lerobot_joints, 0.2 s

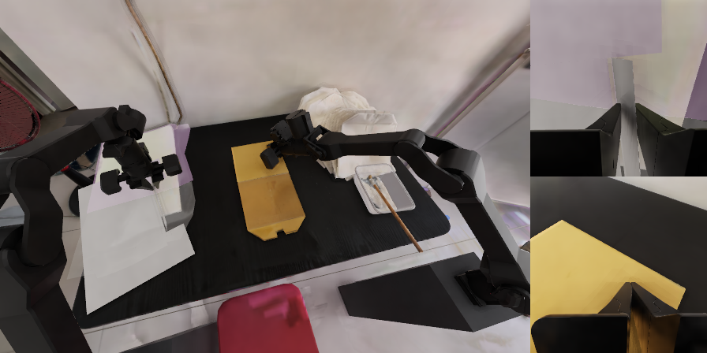R joints 34 147 108 3 -2 -2, 547 -10 15, 65 49 -57, 60 -80 0, 0. L joints -4 130 108 -67 -4 -17, 443 371 40, 2 8 -100, 22 -97 -7, 11. Camera 84 117 530, 54 -13 -83, -23 -97 1
{"right_j1.pos": 34.0, "right_j2.pos": 146.8, "right_j3.pos": 108.3, "right_j4.pos": 3.2, "right_j5.pos": -2.4, "right_j6.pos": -1.6, "right_grip.pos": 0, "left_j1.pos": -4.1, "left_j2.pos": 130.3, "left_j3.pos": 108.2, "left_j4.pos": -67.0, "left_j5.pos": -4.5, "left_j6.pos": -16.8, "left_grip.pos": 12}

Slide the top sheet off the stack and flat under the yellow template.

{"right_j1.pos": 34.3, "right_j2.pos": 146.7, "right_j3.pos": 109.3, "right_j4.pos": 1.8, "right_j5.pos": -1.9, "right_j6.pos": -1.5, "right_grip.pos": 0, "left_j1.pos": -3.0, "left_j2.pos": 130.5, "left_j3.pos": 108.5, "left_j4.pos": -67.1, "left_j5.pos": 0.0, "left_j6.pos": -17.1, "left_grip.pos": 12}
